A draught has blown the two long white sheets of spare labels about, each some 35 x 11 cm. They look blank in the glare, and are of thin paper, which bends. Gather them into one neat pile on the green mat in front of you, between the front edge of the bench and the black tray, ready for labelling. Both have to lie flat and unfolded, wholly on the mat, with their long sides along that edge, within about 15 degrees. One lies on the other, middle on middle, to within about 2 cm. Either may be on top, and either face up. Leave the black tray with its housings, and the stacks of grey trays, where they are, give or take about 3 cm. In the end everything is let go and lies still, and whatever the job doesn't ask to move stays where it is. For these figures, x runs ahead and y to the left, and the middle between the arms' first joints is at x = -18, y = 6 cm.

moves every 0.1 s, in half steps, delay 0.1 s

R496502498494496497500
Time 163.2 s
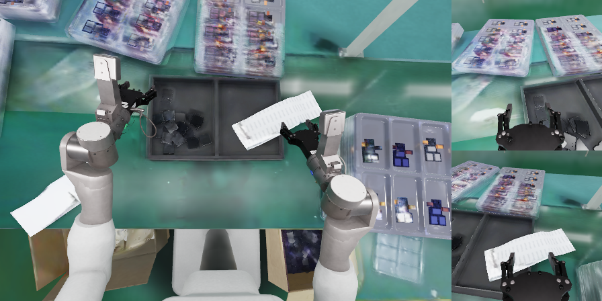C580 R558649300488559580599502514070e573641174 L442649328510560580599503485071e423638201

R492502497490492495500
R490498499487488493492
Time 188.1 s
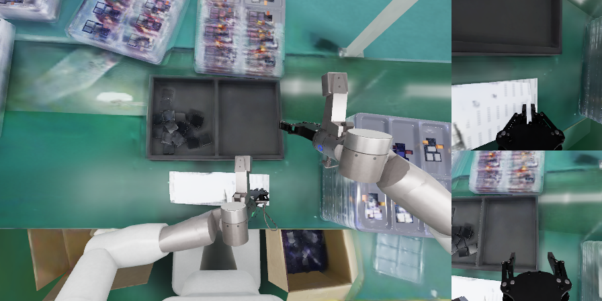C580 R555645298486587547599514503067e623581213 L539682248546585525588453498009e433636212

L496500504
hold
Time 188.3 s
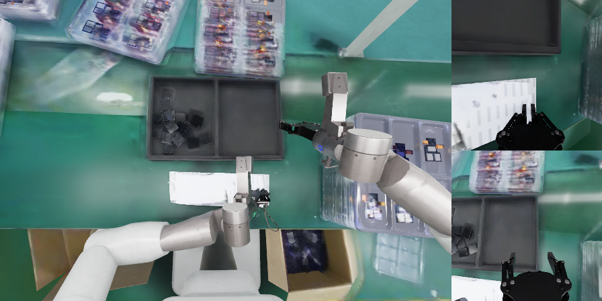C580 R555645298486587547599514503067e623581213 L539682248546585526588453498009e433635214

hold
hold
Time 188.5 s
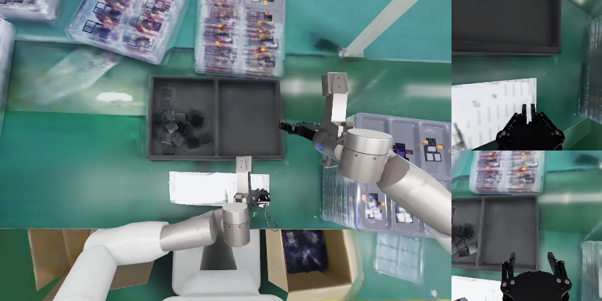C580 R555645298486587547599514503067e623581213 L539682248545585526588453498009e433635214

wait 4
L500500500500500500514
L500500500500500500514
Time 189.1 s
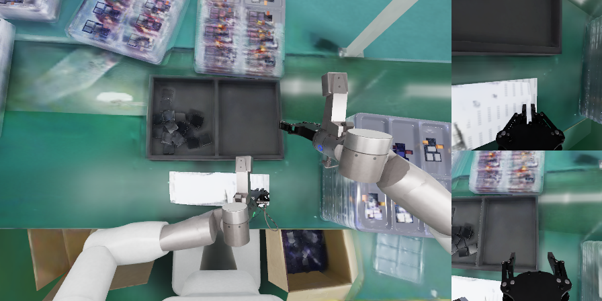C580 R555645298486587547599514503067e623581213 L539682248545585526589454498010e433635214

L500498500500500500511
hold
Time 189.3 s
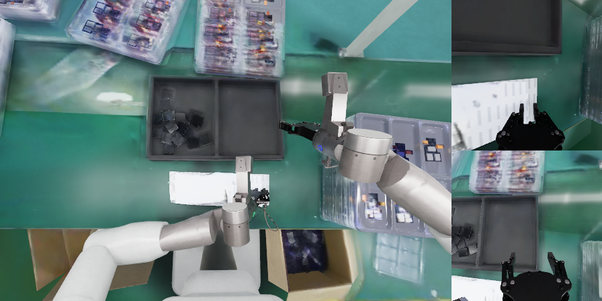C580 R555645298486587547599514503067e623581213 L539682248545585526589454498020e433635214

L496478502e492486523
L491460507e489482531
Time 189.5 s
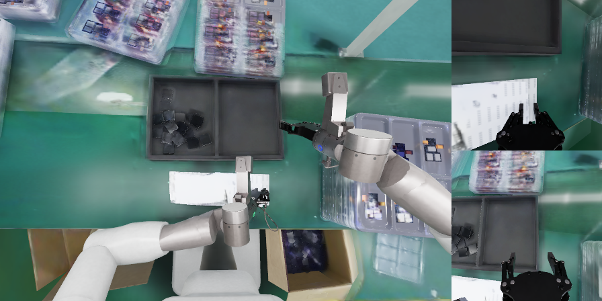C580 R555645298486587547599514503067e623581213 L539682248545585525589454498021e433634215

L462440523
L436430529506498498500
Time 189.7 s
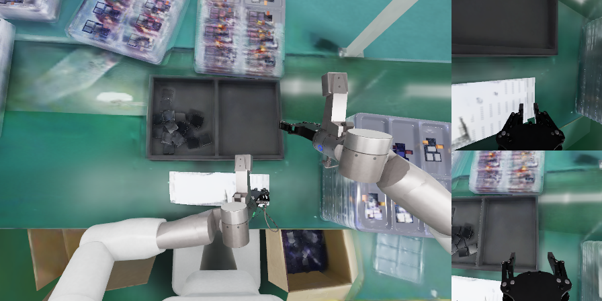C580 R555645298486587547599514503067e623581213 L537677249545586525589454498021e430632218

L400448547512494497513
L376472549512494497513e374454486
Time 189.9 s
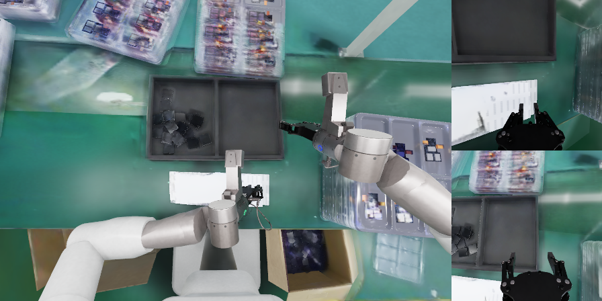C580 R555645298486587547599514503067e623581213 L529671252546584528588453498024e423630218

L360484550512492499517e363440473
L360482552514494499511
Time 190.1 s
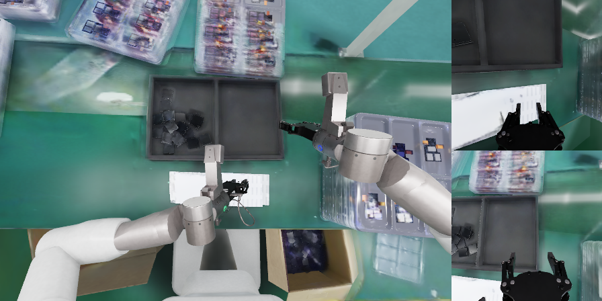C580 R555645298486587547599514503067e623581213 L516668257546583532588452498035e410625216

L362484550512494499515
L358486548510492499510
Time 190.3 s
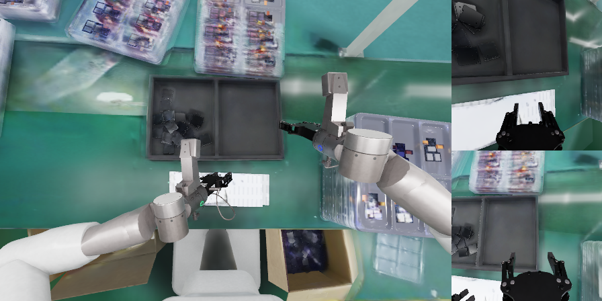C580 R555645298486587547599514503067e623581213 L502666263546580537587451497044e397618212

L358486548510492501512
L356488548508494505507
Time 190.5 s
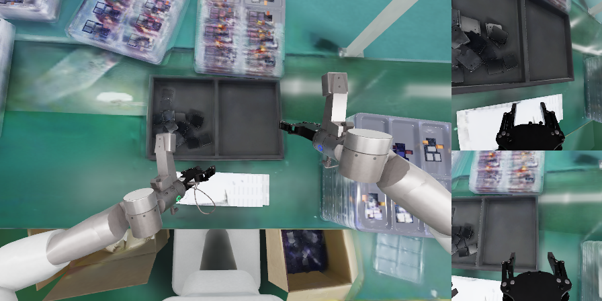C580 R555645298486587547599514503067e623581213 L488664268546578541587450497052e386609206

L358488548507496509508
L354488552505494514505e458424451
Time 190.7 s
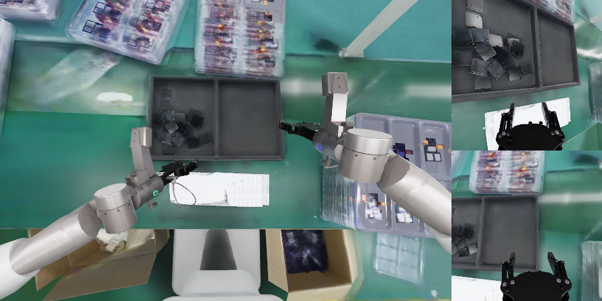C580 R555645298486587547599514503067e623581213 L474663272545578544587452497058e379599200

L356486552505494514506e468430457
L358486552505496514500
